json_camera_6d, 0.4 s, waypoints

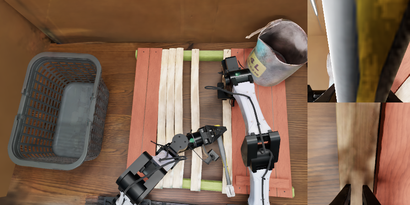R 315 -31 1078, 13 21 97, 99 3 -14, 12. L 262 107 964, 94 -34 -1, 9 24 97, 38. Camera 1128, -13 -26 -96
{"right": {"position": [0.315, -0.031, 1.078], "rotation": [0.056, -0.978, 0.201, 0.990, 0.029, -0.137], "gripper": 0.012}, "left": {"position": [0.262, 0.107, 0.964], "rotation": [0.322, 0.912, -0.253, 0.091, 0.236, 0.967], "gripper": 0.038}}

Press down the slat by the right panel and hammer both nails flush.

{"right": {"position": [0.319, -0.029, 1.084], "rotation": [0.054, -0.980, 0.190, 0.990, 0.028, -0.139], "gripper": 0.012}, "left": {"position": [0.257, 0.111, 0.974], "rotation": [0.320, 0.865, -0.387, 0.108, 0.372, 0.922], "gripper": 0.000}}
